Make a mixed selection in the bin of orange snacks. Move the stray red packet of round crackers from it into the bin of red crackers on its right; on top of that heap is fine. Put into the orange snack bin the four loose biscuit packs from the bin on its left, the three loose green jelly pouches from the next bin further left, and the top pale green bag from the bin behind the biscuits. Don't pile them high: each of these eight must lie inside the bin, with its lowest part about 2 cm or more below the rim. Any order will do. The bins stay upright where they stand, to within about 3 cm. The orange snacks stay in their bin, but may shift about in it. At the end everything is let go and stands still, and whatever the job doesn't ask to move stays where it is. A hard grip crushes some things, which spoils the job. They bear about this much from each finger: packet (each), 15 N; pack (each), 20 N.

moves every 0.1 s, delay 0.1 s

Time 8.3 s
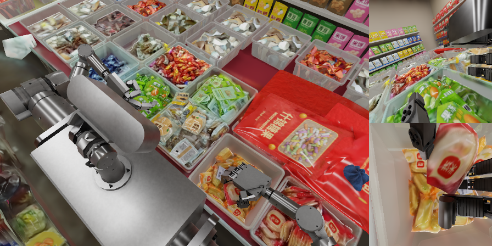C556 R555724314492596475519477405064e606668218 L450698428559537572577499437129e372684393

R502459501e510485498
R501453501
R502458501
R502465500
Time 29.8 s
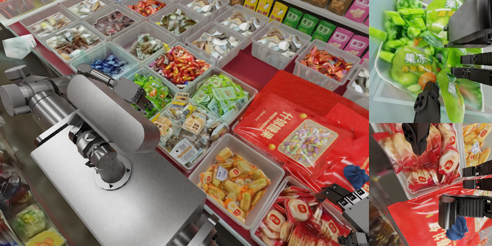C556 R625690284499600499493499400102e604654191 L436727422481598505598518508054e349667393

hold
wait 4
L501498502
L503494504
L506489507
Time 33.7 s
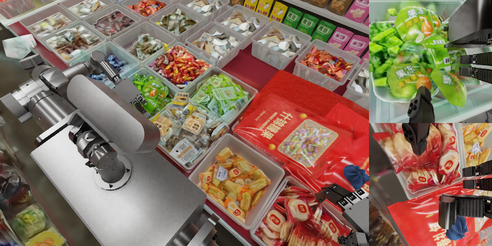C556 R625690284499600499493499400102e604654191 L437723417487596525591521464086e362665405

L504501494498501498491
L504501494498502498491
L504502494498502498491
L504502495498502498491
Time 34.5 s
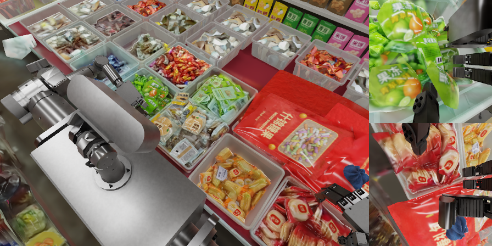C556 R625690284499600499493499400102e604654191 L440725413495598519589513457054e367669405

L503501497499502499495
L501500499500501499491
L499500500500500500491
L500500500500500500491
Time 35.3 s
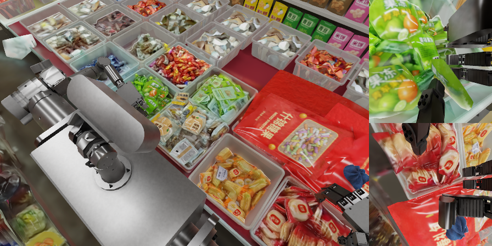C556 R625690284499600499493499400102e604654191 L441726412497598518589511455014e369670405

L500500500500500500495
hold
hold
L500500500500500500506
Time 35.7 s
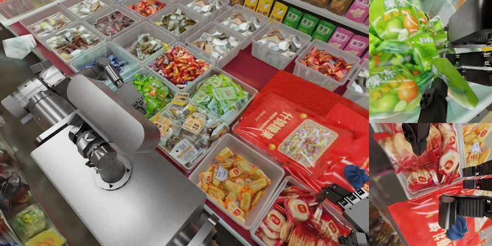C556 R625690284499600499493499400102e604654191 L441726412497598518589511455008e369670405

L500500500500500500505
L500500500500500500505
L500500500500500500506
L500500500500500500506
L500494500500500500506
L501489500500500500506
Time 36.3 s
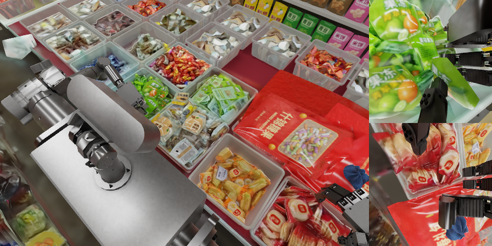C556 R625690284499600499493499400102e604654191 L441725411497598518589511455007e369669405

L502481502500500500506
L502473503500500500506
L503457504500500499506
L504444505500500499506
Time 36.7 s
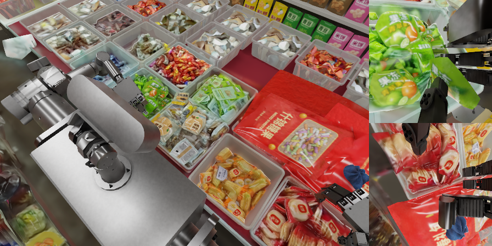C556 R625690284499600499493499400102e604654191 L442715412496598517589511455007e367667407

L504449505501500500506
L503458504501500500506
L501478502501500499506
L501494501501500499505
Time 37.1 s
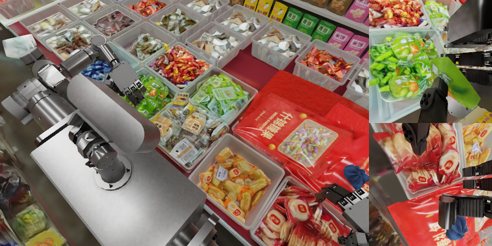C556 R625690284499600499493499400102e604654191 L443695414497598518589511455007e365660411

L500501500500500500505e503504499
L500500501500500500506e503504499
L500499500500500500507
L500500500500500500506
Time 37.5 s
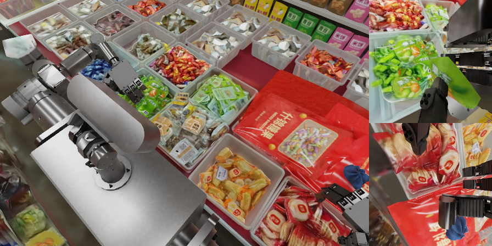C556 R625690284499600499493499400102e604654191 L443696414497598519589511455007e365660411

L500500500500500500505
L500500500500500500506
L500500500500500500507
L512489492500500500506
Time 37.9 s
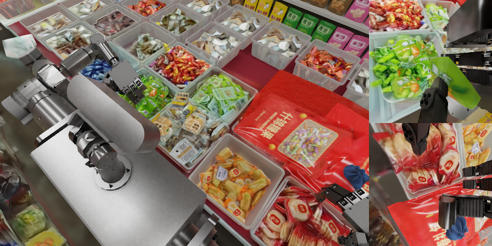C556 R625690284499600499493499400102e604654191 L443696414497598519589511455007e365660411

L524479483500499500505
L539483473501497500506
L548491465501495501506
L552493463501494501506
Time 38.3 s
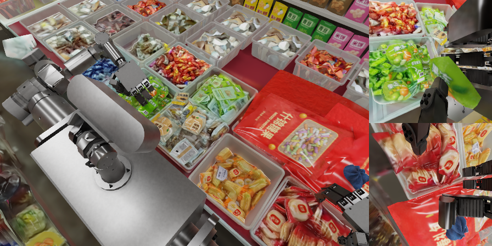C556 R625690284499600499493499400102e604654191 L458690403494598518590514460007e371662412

L553492463501493501506
L555492465501493502506
L556493466502493502505
L557494468503493502506
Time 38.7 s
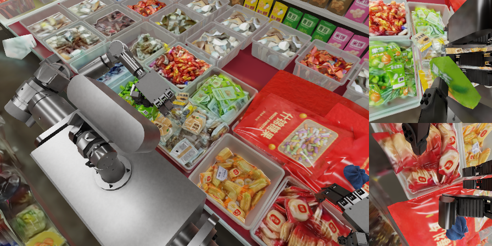C556 R625690284499600499493499400102e604654191 L480688388487597518594518470007e386668411

L558496469503493502506
L558498469504493502506e561509487
L558500469504494503507e563506482
L557501468503494504507
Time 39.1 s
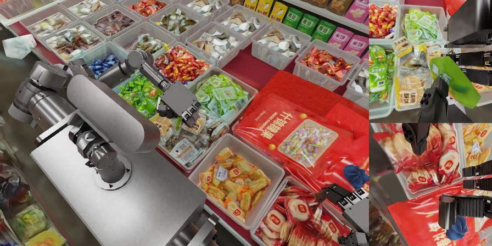C556 R625690284499600499493499400102e604654191 L504688376480596521595524481007e409671406

L557501467503494504506
L555503465503494503505
L554503462502493503505
L551504459502493504505
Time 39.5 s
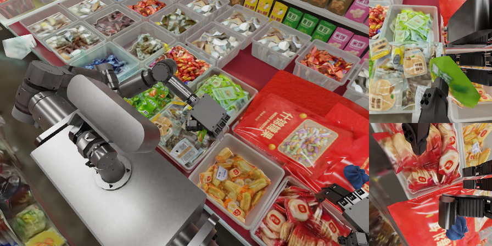C556 R625690284499600499493499400102e604654191 L528690362472594521595530492007e432669395

L550504457502493504505e548489452
L548507457501493503505e542489449
L545510456500494503500
L535529466501495503500
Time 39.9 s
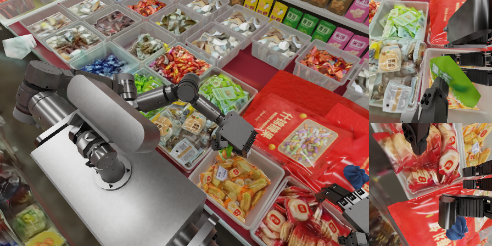C556 R625690284499600499493499400102e604654191 L548694345464591520593536503007e449665378

L527544474501495502500
L513556486
L503560495
L500551498e493515483
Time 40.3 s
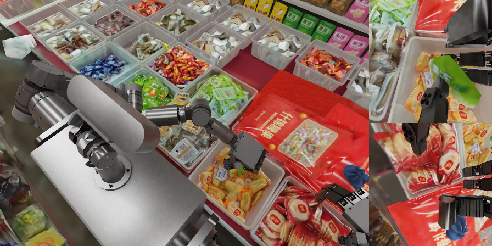C556 R625690284499600499493499400102e604654191 L555716339462590520593537507007e453665366

L500540498e496510484
L500526497
L500515498
L500510499
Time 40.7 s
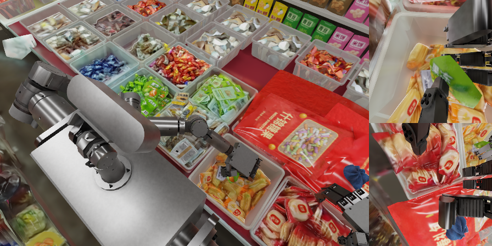C556 R625690284499600499493499400102e604654191 L555729338462590519592538507007e452668362

L500509500
L500505500499500500524
L500501499499500500524
L500500499500500500509
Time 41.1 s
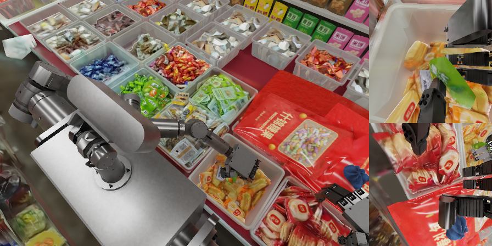C556 R625690284499600499493499400102e604654191 L555731339462590519592538506024e452669361

hold
hold
hold
L503497501501497499523
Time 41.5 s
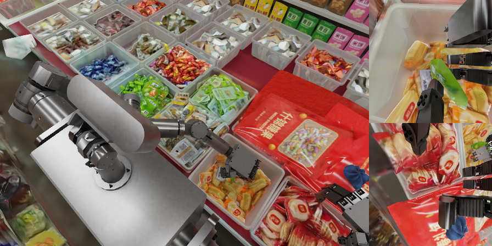C556 R625690284499600499493499400102e604654191 L555731339462590519592538506025e452669361

L505494502503493498523
L505494502504493499533
L505495502504495501524
L505496503502497502532
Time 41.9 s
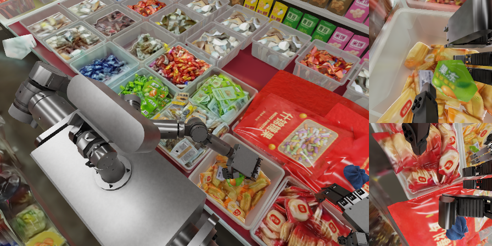C556 R625690284499600499493499400102e604654191 L556729339461590518592537516063e452668360

L506496504502498502523
L506498504501498503530
L506498504501498503522
L503498502501498501510
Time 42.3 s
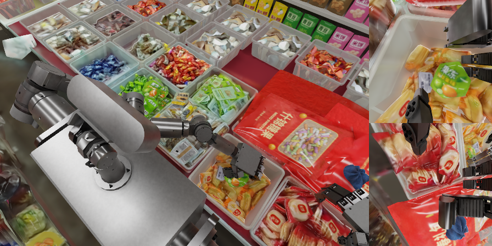C556 R625690284499600499493499400102e604654191 L559728340456588518589541520106e456663359

hold
hold
hold
hold
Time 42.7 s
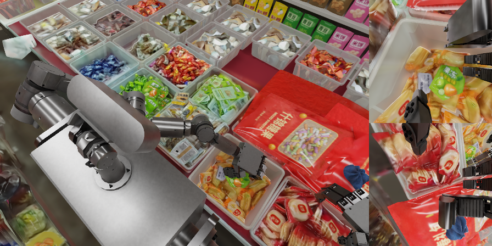C556 R625690284499600499493499400102e604654191 L560727340456588519589540521109e457662359

hold
L500487500
L500474500
L501458501
L500447501
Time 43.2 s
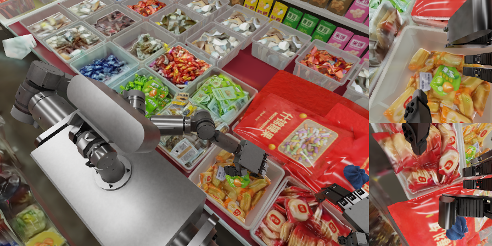C556 R625690284499600499493499400102e604654191 L560717339456588518589540521109e457661361

L497443507501501499500
L493444512
L482460527499502499500
L473474539498503499500
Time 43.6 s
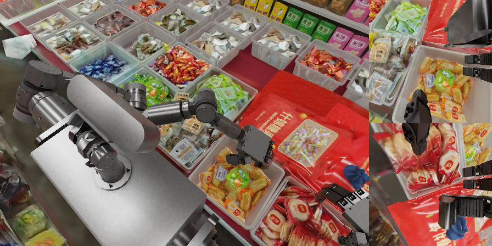C556 R625690284499600499493499400102e604654191 L557696343458589518590539520109e457659366

L467493547498502499495
L467499548498503498495
L465502550497503497500e468524529
L466500549497502496500e466523525
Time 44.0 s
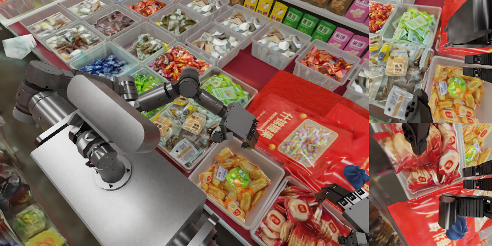C556 R625690284499600499493499400102e604654191 L542691365463591518593535513107e445667382

L465500548497501495495
L466497548498502492495
L466498549499501491500
L465499549499500491500
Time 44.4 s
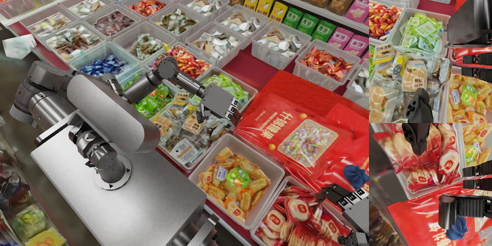C556 R625690284499600499493499400102e604654191 L528690385473595516596525510100e429675392

L468502544499500492496
L472504539499500494500e470511506
L479504529499500496500e480508502
L484504521
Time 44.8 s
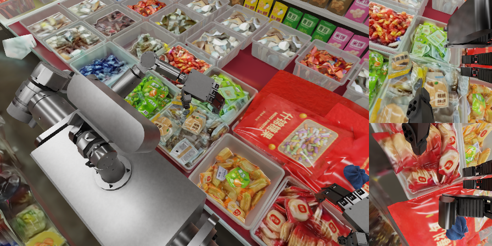C556 R625690284499600499493499400102e604654191 L517691401483597516598516510096e416679397

L492502511
L497501503
hold
hold
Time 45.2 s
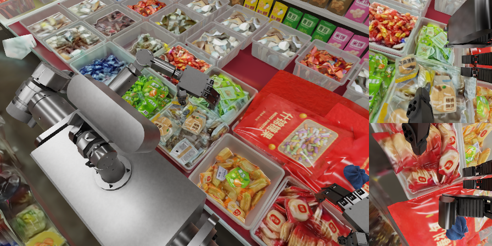C556 R625690284499600499493499400102e604654191 L514691405483597516598516510096e412680399

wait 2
L493502510500500498500
L486504521
L478507532500500498500
L473508539500500497500
L474507537499500498495
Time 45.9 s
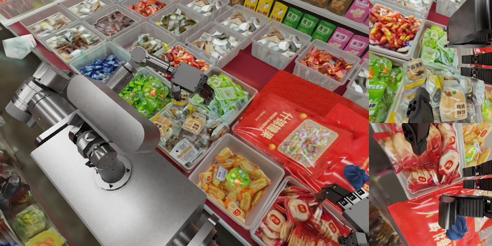C556 R625690284499600499493499400102e604654191 L506694417488598516599511509096e407680401

L477505532499500499495
L482502524
L486501518
L493501509
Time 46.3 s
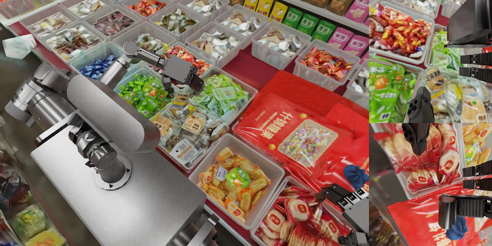C556 R625690284499600499493499400102e604654191 L498695427488598515599511509090e402678404

L498500503
hold
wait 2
L501509501499503499500
L501518502497506499500
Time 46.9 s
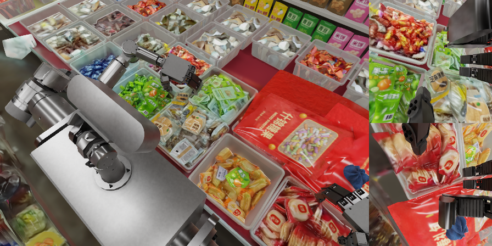C556 R625690284499600499493499400102e604654191 L497696429489598516599510508090e403677404

L501523502496506500507
L502524502497505500507
L501520500
L500517499
